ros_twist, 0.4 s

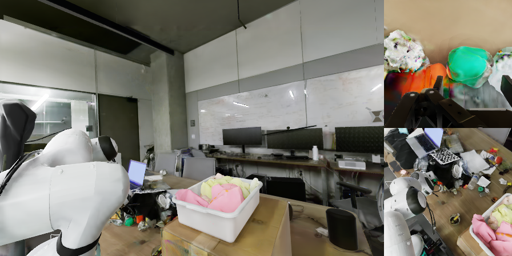R 505 606 63, 47 22 -85, -42 91 0, 73. Camera -89 -382 616, 81 58 1, 58 -81 -6

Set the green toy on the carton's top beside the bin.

twist: {linear: {x: 0.010, y: 0.005, z: -0.017}, angular: {x: 0.00, y: 0.00, z: 0.00}}
gripper: {position: 0.073}
